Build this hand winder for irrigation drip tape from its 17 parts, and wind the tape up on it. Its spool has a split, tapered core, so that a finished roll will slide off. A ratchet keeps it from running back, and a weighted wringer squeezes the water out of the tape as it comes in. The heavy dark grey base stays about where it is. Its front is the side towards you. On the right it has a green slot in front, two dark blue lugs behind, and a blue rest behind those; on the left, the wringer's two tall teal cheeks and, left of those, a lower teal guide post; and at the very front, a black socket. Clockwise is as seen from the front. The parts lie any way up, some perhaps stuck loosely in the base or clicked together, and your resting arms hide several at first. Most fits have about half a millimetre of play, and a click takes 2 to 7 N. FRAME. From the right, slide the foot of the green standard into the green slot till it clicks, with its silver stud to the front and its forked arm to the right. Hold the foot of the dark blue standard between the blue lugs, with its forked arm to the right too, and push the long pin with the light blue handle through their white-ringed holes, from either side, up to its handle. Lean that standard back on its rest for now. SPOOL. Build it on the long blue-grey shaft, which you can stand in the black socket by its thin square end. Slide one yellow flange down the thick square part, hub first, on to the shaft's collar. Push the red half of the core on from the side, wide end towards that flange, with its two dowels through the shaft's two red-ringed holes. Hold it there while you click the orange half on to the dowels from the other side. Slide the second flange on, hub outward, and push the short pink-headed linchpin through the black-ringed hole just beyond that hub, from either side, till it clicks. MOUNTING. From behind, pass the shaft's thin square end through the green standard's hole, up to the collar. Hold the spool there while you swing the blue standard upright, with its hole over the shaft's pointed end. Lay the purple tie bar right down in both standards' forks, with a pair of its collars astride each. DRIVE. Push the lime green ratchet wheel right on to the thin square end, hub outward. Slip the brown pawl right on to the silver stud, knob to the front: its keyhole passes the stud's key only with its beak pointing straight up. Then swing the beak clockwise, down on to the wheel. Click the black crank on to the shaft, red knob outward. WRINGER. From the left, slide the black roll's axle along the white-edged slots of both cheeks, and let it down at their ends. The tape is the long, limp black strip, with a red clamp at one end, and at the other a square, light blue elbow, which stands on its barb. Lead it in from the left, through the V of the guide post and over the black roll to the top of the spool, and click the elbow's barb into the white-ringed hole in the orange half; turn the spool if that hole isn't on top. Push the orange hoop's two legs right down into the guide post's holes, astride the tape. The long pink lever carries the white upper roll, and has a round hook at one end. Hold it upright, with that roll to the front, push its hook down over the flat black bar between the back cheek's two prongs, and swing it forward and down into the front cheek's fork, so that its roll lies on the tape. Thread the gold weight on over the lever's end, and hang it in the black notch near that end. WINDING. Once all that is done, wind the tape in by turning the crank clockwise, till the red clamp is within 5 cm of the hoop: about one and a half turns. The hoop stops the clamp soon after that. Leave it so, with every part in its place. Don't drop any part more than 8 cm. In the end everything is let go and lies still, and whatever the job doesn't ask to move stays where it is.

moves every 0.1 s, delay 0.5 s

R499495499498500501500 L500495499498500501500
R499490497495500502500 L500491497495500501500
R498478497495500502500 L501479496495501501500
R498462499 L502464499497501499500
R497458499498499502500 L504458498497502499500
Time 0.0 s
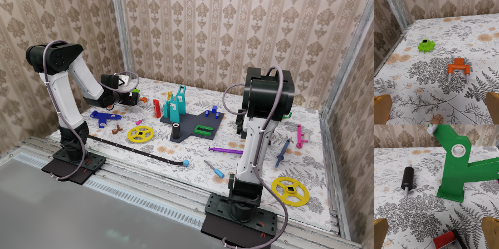C535 R578632440542537583589501455093 L429631493512535593598512483094

R495463494495499503500 L504463494495502499500
R493470490492498504500 L505470488491503499500
R491474487491498505500 L505475484489503499500
R490476484490498505460 L507475481488504498460
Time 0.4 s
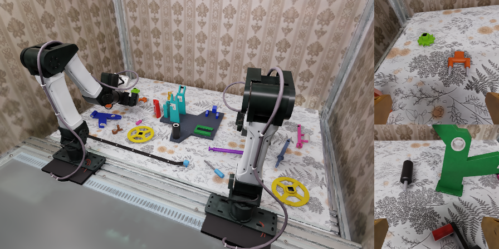C535 R578631438541542581589500455093 L428630491511540591598513482094

R489477483489498506460 L508475479488505498460
R488475481489498506475 L509475476487505498474
R487474480489498506495 L509474475486505498495
R486475479488498507500 L509475473485505498500
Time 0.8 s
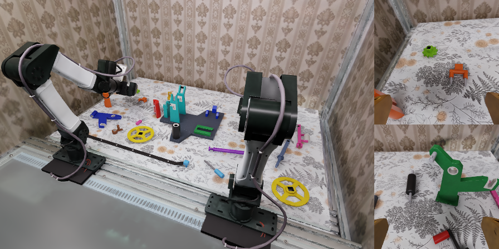C535 R577618438541544580589500455093 L428617490511542590597513482094

R485477478487498508500 L509476472484504498500
R483476477486498508500 L508475470483504498500
R482475475487498508500 L508473468483504499500
R482472474487498508500 L506470467483504499500
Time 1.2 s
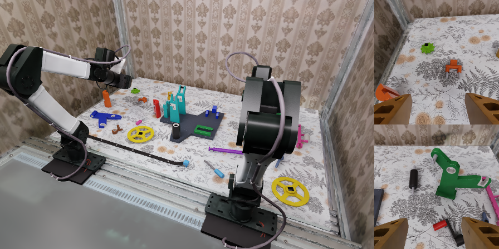C535 R575611433538553576590499456051 L429609486513551585597511478052

R481472473486499508500 L506471465483504499500
R481471472486499508500 L505473464482503499500
R481475472484499508500 L506476464480503500500
R483478472483499508500 L506476465480503501500
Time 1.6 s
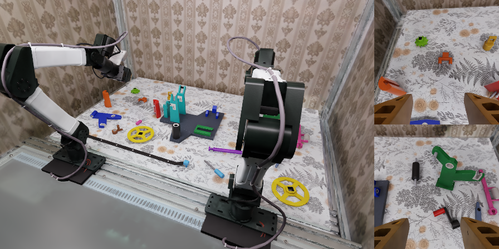C535 R573603429535563569590498457050 L431601480516561577596509474051

R483478473484499508500 L506474466481502501500
R484479475486499507500 L505476468483502501500
R484481476487499506500 L504479470485501500500
R486486479489499506500 L502485474486501500500
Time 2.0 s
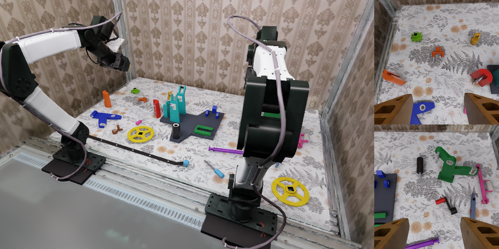C535 R569591423531570564591498458050 L433588474518569570595505470051

R488489482490499505500 L501488476488501500500
R490493485493499504500 L502491481491501500500
R491494489495499503500 L503492485494501499500
R492497492497499503500 L503495488495501499500
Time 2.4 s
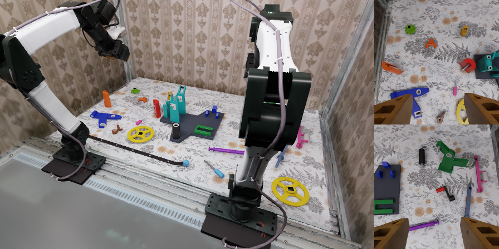C535 R566581418527578556591498458050 L436577468519577561594502467051

R493497494498499502500 L502497491496500499500
R494499496 L502498492497500498500
R494498496 L502498493497500498500
R495498497 L502498493498501498500
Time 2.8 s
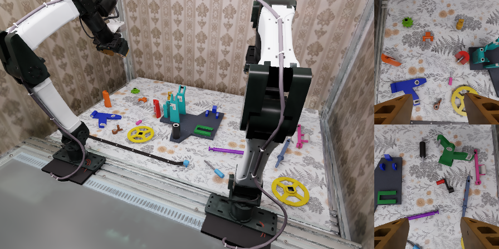C535 R565576415525582551591497459050 L436572464519581555594501467051

R495498497 L502498493498501498500
R496498498 L502498494
R497499498 L502497496
R498500499 L501497497
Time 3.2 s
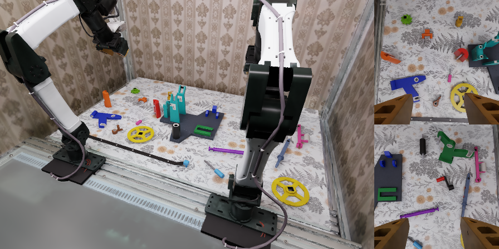C535 R564576414525583550591497460050 L436571463518583553594501467051

L501498499
hold
hold
hold
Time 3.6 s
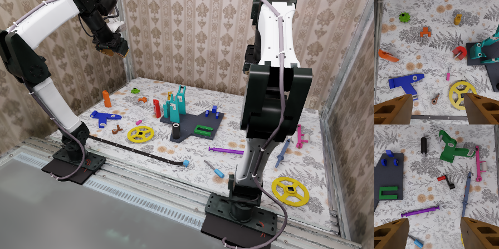C535 R563575413524583550592498460050 L437571462519583552594499466051

hold
R502496506507500504500
R504492511513500508500
R513502515517503512500
R521512517520505513500
R524521518519505514500
R524521522520504513500
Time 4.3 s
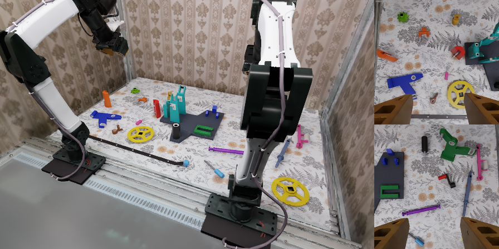C535 R563576413523584550592499460050 L437571462520583551594498466051

R520513523519503510500
R521512522520503510509
R523512522522503510509
R521508517519503507506
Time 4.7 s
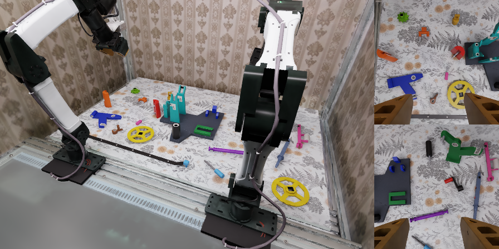C535 R566581415515582556589514456050 L437571462520583551594498466051

R521510517519503508500
R523510519521504508500
R521509515518504507500
R523514515517504508500
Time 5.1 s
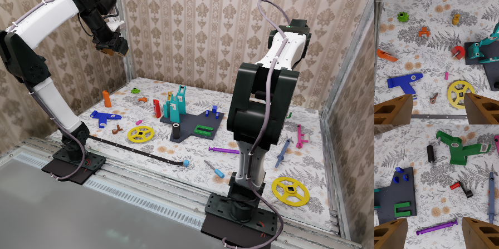C535 R573590420507577563582532452056 L437571462520583551594498466051

R525515518518504509500
R529524517518505511500
R529527516518506512500
R527521516519505511500
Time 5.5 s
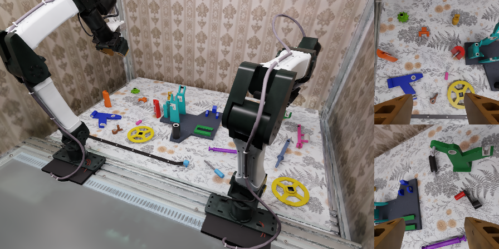C535 R578598423503569572574547452059 L437571462520583551594498466051

R527515516519505509500
R526513515519504508500
R525513513518504508500
R523514511517504508500
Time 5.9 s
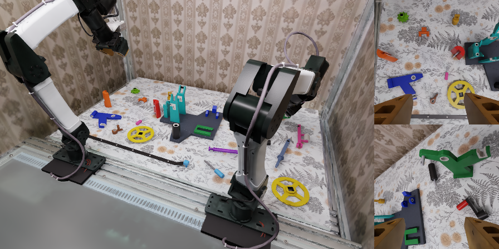C535 R585606427500561579564561453059 L437571462520583551594498466051

R522513510517505507500
R522513509516505507500
R521512508515505506500
R516504505512503503500
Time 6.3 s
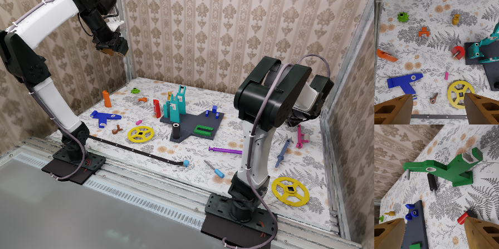C535 R592615432498551586550575457059 L437571462520583551594498466051

R514502505510503501500
R512501505509503501500
R512505504507503501500
R509506504506502501500
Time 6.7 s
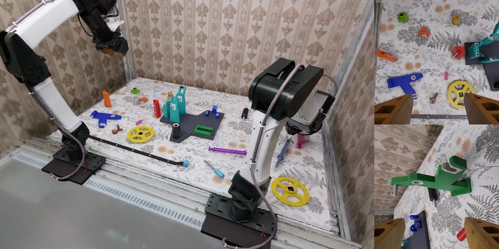C535 R598623436498542591537585462059 L437571462520583551594498466051

R507503504506502500500
R505501505505501499500
R505500504505501498500
R504501503504501498500
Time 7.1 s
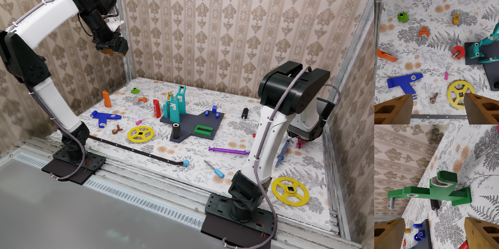C535 R602626438499536593531589466059 L437571462520583551594498466051

R502502504503500498500
R500503504503500499500
R500501503503499498500
R501498503503499497500
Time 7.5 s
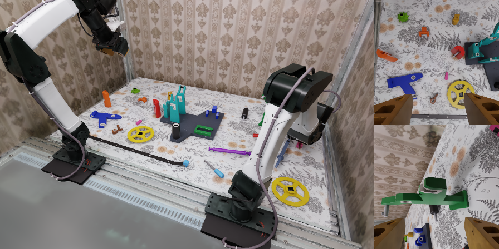C535 R603629440500534594527591467059 L437571462520583551594498466051

R501497501503500496500
R501495502503500496500
R501496501503499496500
R501497501502499496500
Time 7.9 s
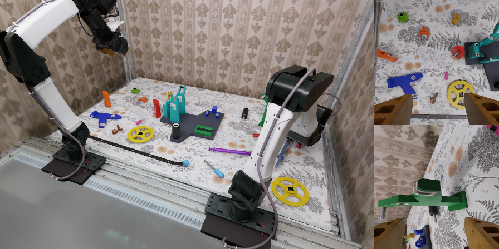C535 R603631441500533594524591468059 L437571462520583551594498466051

R501498500502500497500
hold
hold
R499502499
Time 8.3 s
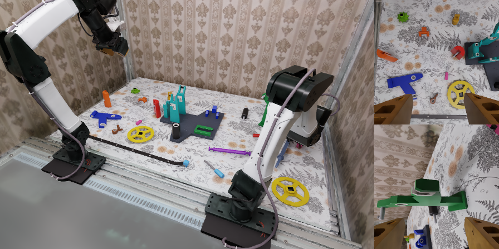C535 R603631441500533594524592468059 L437571462520583551594498466051

R498503498
R498504498
R498504498
R499503499
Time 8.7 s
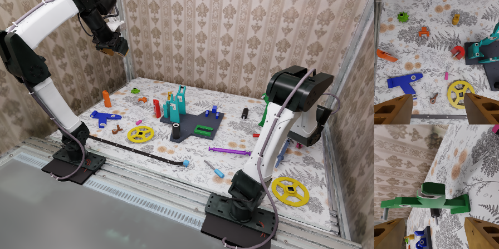C535 R604629442500531595527592470059 L437571462520583551594498466051

hold
hold
hold
R501501503
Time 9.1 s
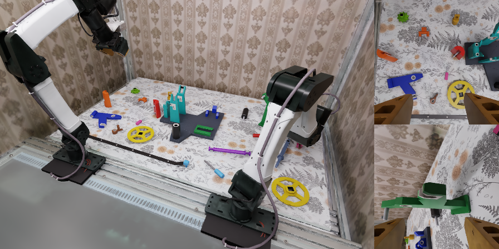C535 R604629442501530595527592471059 L437571462520583551594498466051

R502501505
R502501507
R503498510500501499500
R504496513
R506494512
R508491513
R509489513502502498500
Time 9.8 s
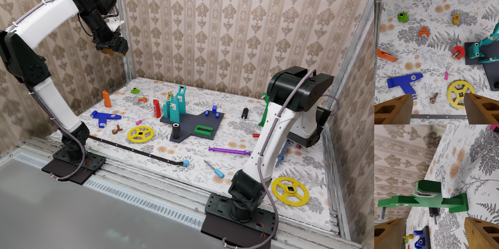C535 R603631442500531595526592470059 L437571462520583551594498466051

R509488514502502497500
R508491514502502498500
R507493514
R508493512
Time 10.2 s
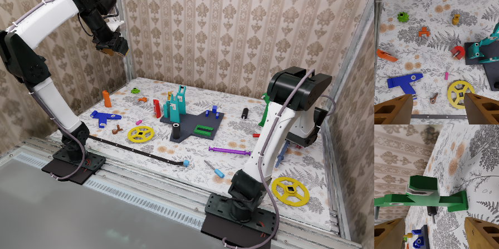C535 R602633443499533594526591469059 L437571462520583551594498466051

R508492513502503499500
R509491514502503499500
R508491513502503499500
R508492513502502499500
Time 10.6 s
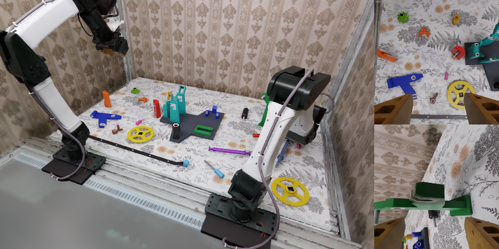C535 R602632446499532595528591469059 L437571462520583552594498466051

R508492513502502499500
R509492513502502499500
R508492514502503499500
R508492514502503500500
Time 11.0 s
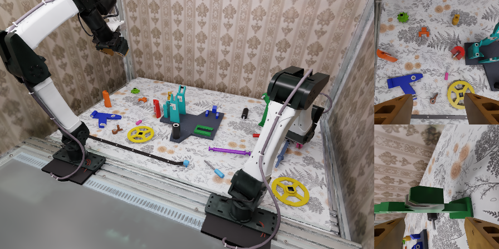C535 R602633448499533594528591469059 L437571462520583552594498466051

R508492513502503500500
R507493513502502500500
R506493513
R505493512
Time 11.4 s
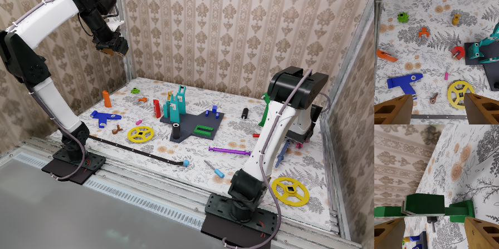C535 R602634450499533594528591469059 L437571462520583552594498466051

R505492510
R507491508502502499500
R508490507502502499500
R508490507502502499500
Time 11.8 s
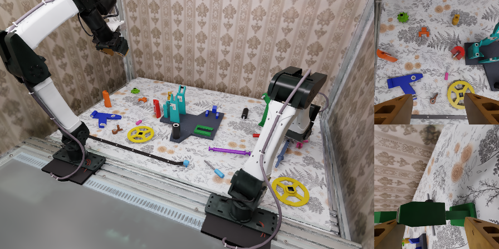C535 R602635452498533594528591468059 L437571462520583552594498466051

R508490507502502499500
R508491506
R506493505
R504497503
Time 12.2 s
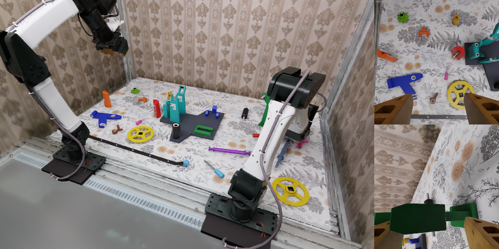C535 R601636453498534594528591468059 L437571462520583552594498466051

R502499501
hold
hold
hold
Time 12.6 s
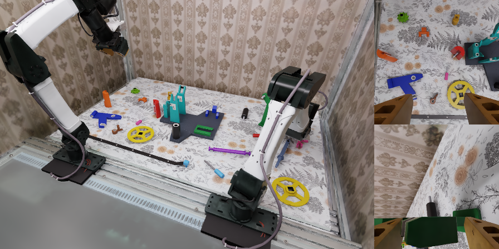C535 R602634455499532595529591469059 L437571462520583552594498466051

R499500500500500500460
R499500500500500500460
R499500500500500500460
R499502499500500501464
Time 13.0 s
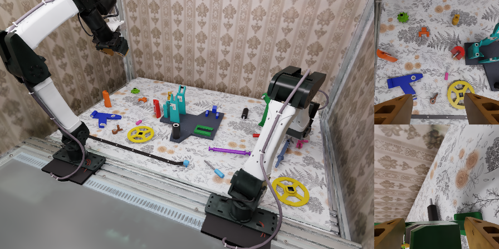C535 R603633455500532595528591469059 L437571462520583552594498466051

R498501499500499501464
R498501499500499501464
R499501499
R499501499
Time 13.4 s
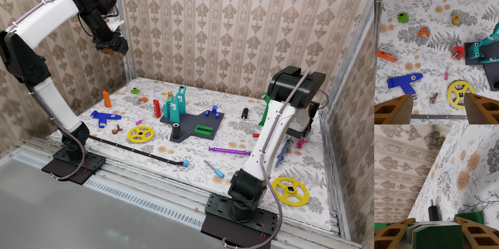C535 R603633455500531595528591470036 L437571462520583552594498466051

R499501499
hold
R499501499
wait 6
R497493498498500501490
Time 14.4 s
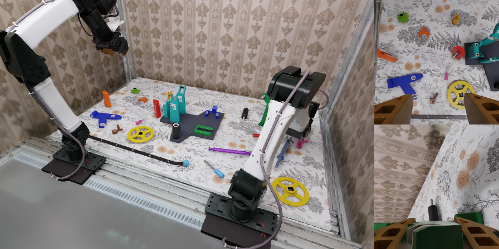C535 R603633455500531595528591470036 L437571462520583552594498466051

R494484497497499502490
R485467493499496501490
R476450488501494499490
R466451484503491497490
R458462481504489496490
R453480479502488497490
